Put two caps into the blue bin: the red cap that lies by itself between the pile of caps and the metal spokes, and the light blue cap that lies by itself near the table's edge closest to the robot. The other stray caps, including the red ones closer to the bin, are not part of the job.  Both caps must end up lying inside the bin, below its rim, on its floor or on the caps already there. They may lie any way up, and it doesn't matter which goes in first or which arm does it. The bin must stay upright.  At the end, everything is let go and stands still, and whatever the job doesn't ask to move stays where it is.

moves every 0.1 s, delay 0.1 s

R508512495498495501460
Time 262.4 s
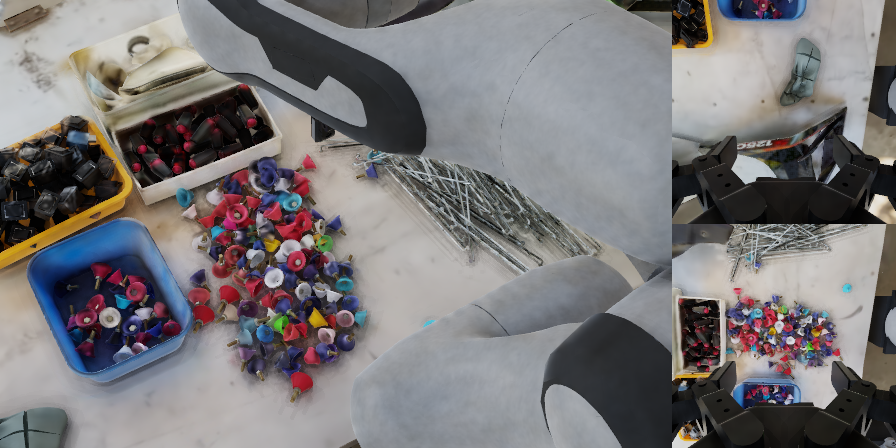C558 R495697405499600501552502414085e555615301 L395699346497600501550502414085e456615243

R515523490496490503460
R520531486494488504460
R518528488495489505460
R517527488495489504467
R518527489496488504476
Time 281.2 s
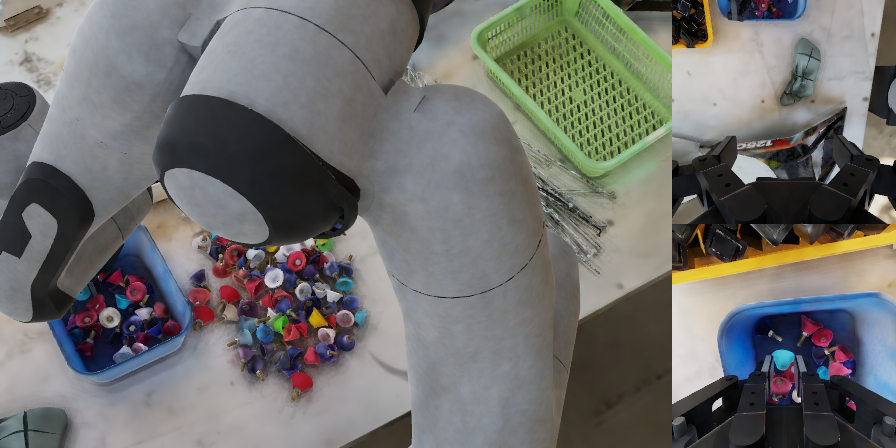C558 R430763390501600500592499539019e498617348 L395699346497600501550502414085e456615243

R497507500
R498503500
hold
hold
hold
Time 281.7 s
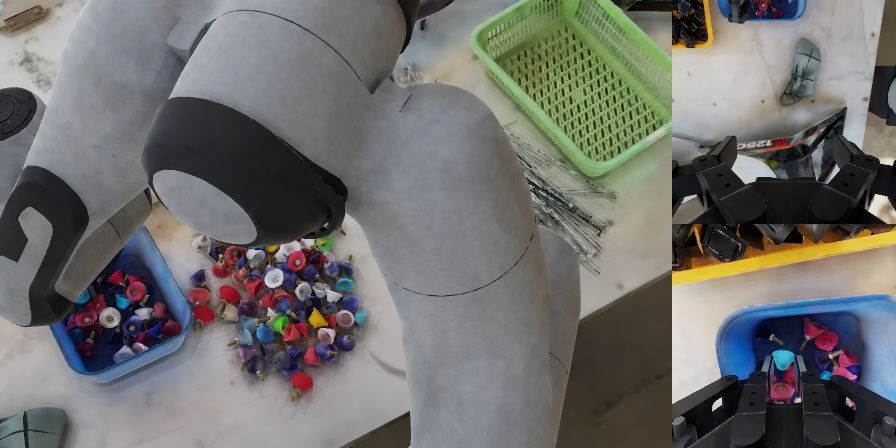C558 R429765390501600500592499539019e496619348 L395699346497600501550502414085e456615243

hold
R500500499500500501514
R500500499500500501512
R500500499500500500512
R500500500500500500505
hold
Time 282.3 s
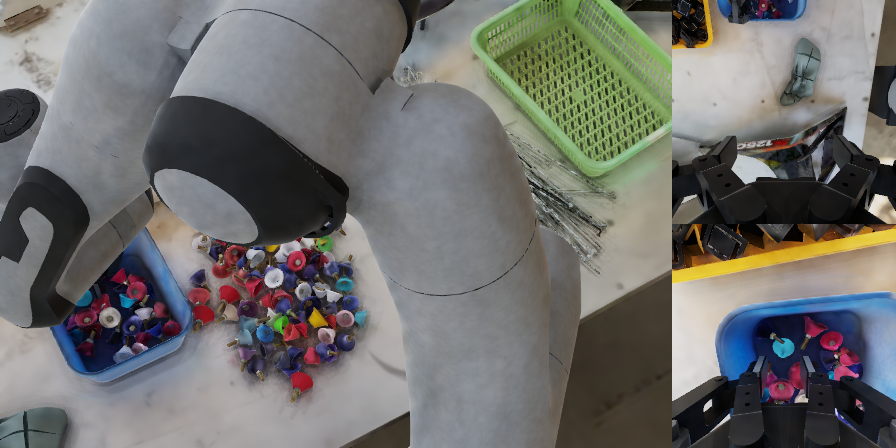C558 R429765389500600500592500539031e497618348 L395699346497600501550502414085e456615243

hold
hold
R505480505500502500500
R511461509500504500500
R522461515500509499500
R527479517500512499500
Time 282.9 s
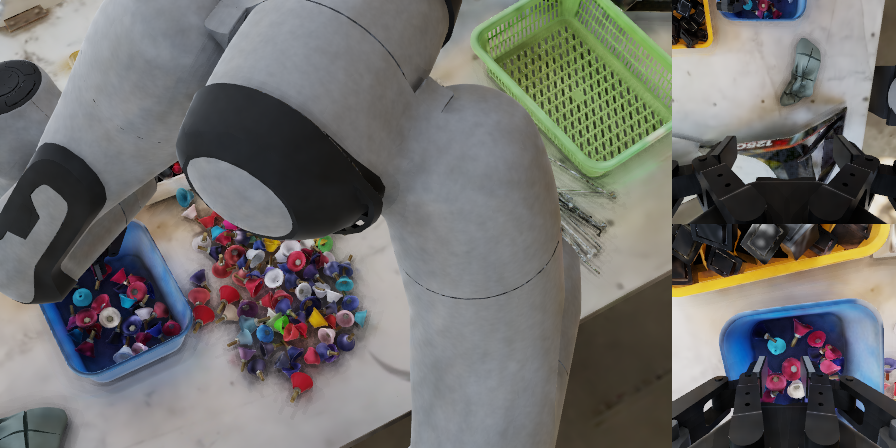C558 R432755393499600500594501534031e503615347 L395699346497600501550502414085e456615243

R529498520500512499500
R527498520500512500500
R528495520500513501500
R529498520500513500500
R529501520500512500500
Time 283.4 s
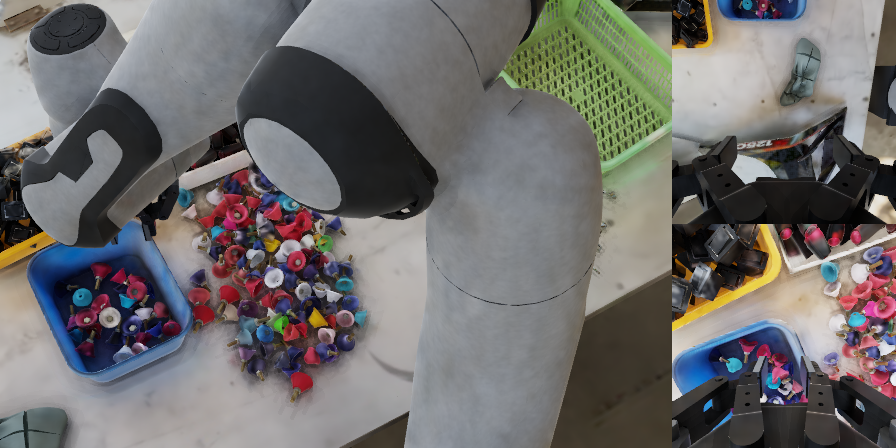C558 R446751403500600499599500511031e513611348 L395699346497600501550502414085e456615243

R527502521501512500500
R527501520501513500500
R528502520500513500500
R528501521500512500500
R528501521500512500500
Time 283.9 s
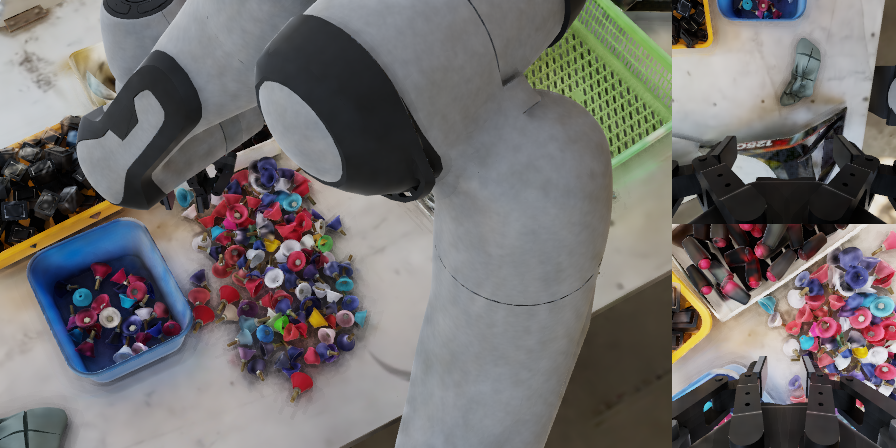C558 R461752415500600500599500487031e517611350 L395699346497600501550502414085e456615243

R527501520500512500500
R527502520500513500500
R527502521500513500500
R527503521501512500500
R526504521501512500500
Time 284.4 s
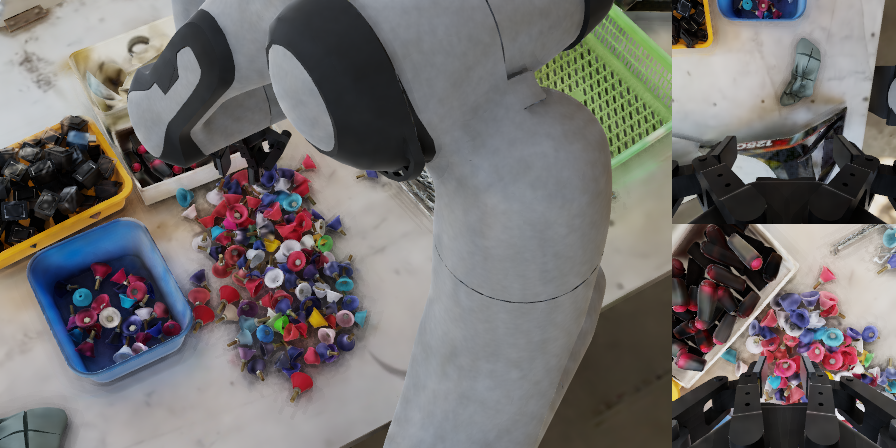C558 R476752426500600500593500464031e519611353 L395699346497600501550502414085e456615243

R527504521500513500500
R526506522500513500500
R523506520500511500500
R514505512500507500500
R510506509500504500500
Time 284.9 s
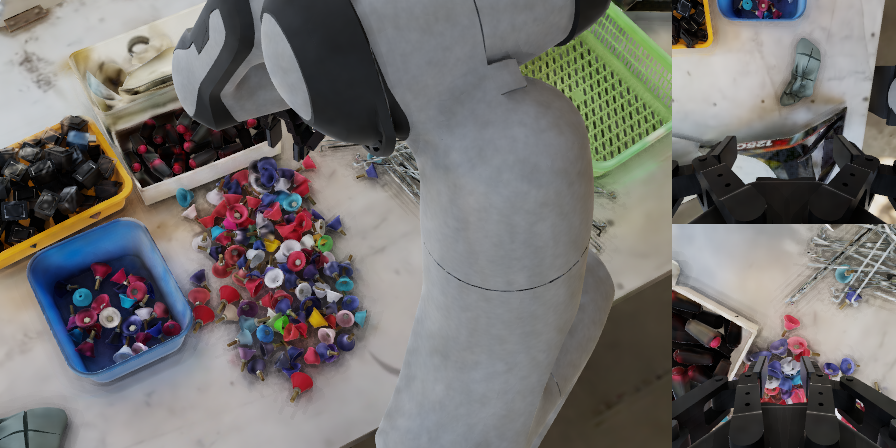C558 R490755437500600500583500444031e519612358 L395699346497600501550502414085e456615243

R510507509500504500500
R512509511500504500500
R509507509
R504504506500502500500
R503506503
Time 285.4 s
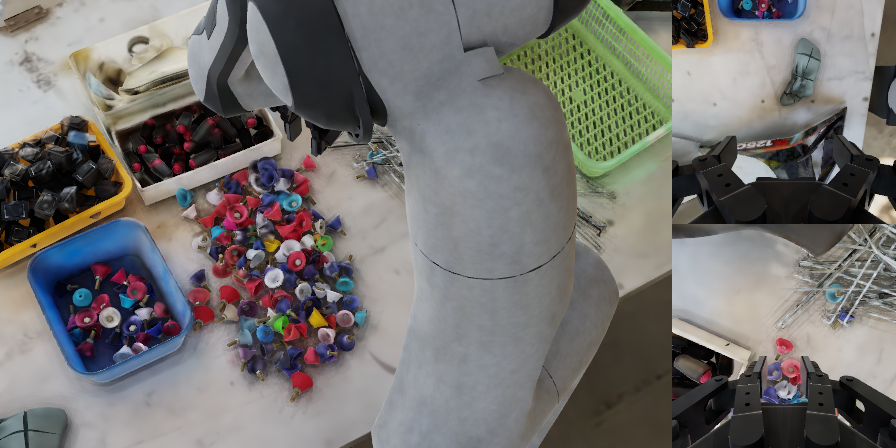C558 R495758441500600500579500439031e516614361 L395699346497600501550502414085e456615243

R502508502
R500509501
R500508502
R500507502
R501505502
